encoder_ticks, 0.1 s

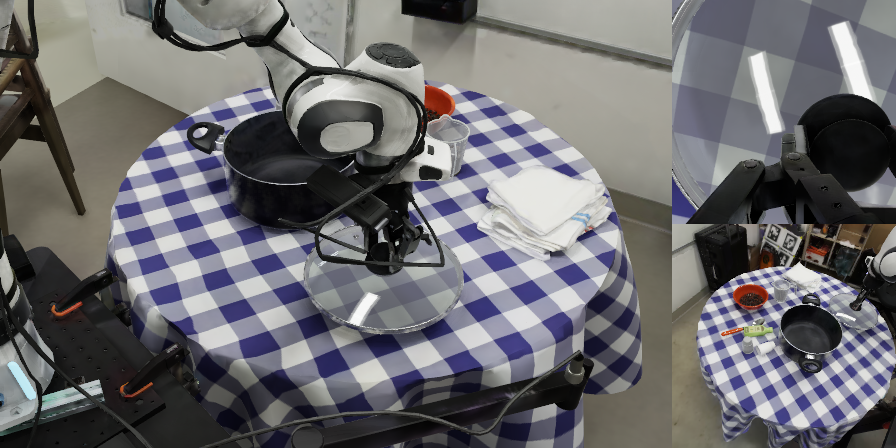R joints -13 24 -7 -124 7 149 -23, 531 -192 80, 0 2 -100, 2 100 2, 45. Camera -136 -839 884, 52 59 -62, 75 -66 0
1900,2325,1971,632,2125,3747,1786,45

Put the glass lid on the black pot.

1931,2157,1958,603,2069,3611,1846,5
